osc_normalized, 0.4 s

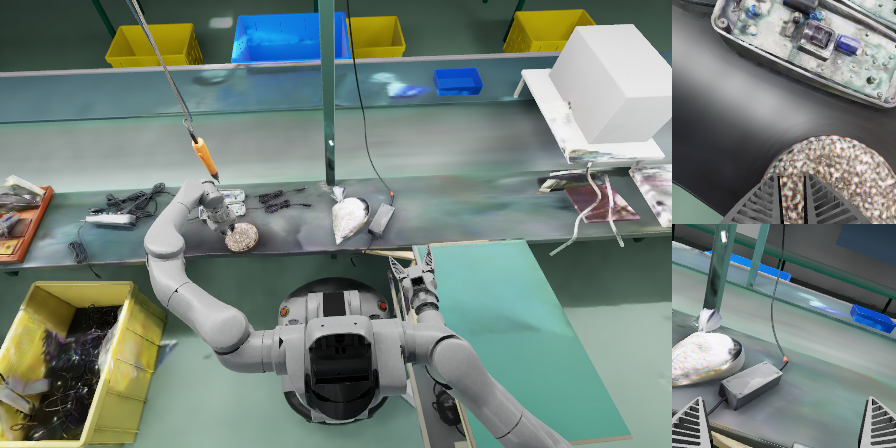R 363 -261 189, 93 -1 -36, 11 -94 31, 119. L 592 420 11, 15 7 -99, 54 -84 2, 18. Camera -179 12 1275, 53 -2 -85, -5 -100 0

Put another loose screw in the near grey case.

[0.000, 0.000, 0.000, 0.000, 0.000, 0.000, -0.99, 0.043, 0.024, -0.032, 0.000, 0.000, 0.000, 0.68]
